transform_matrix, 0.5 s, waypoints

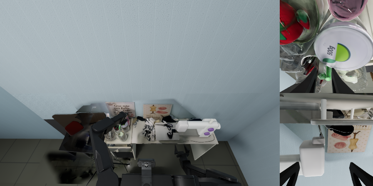R 335 -322 116, 99 9 -10, -9 100 0, 82. L 545 266 136, -7 27 -96, -48 -85 -21, 24. Camera -42 7 1292, 67 4 -74, 2 -100 -3
right matrix: -0.102 -0.091 0.991 0.335 -0.009 0.996 0.091 -0.322 -0.995 0.000 -0.103 0.116; gripper: 0.082
left matrix: 0.875 -0.479 -0.065 0.545 -0.447 -0.852 0.273 0.266 -0.186 -0.209 -0.960 0.136; gripper: 0.024

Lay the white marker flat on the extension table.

right matrix: -0.102 -0.092 0.990 0.336 -0.009 0.996 0.092 -0.322 -0.995 0.000 -0.103 0.115; gripper: 0.083
left matrix: 0.879 -0.472 -0.071 0.544 -0.436 -0.855 0.279 0.274 -0.192 -0.215 -0.958 0.131; gripper: 0.025
